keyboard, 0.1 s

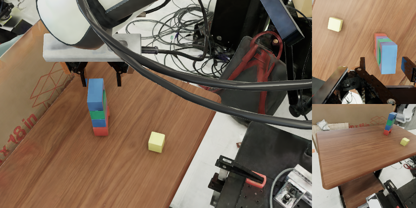R -100 548 466, -1 100 -1, -100 -1 -2, 60. Camera 707, 0 80 60, 100 0 0

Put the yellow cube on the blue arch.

> d7 f3 s3 e1 x1
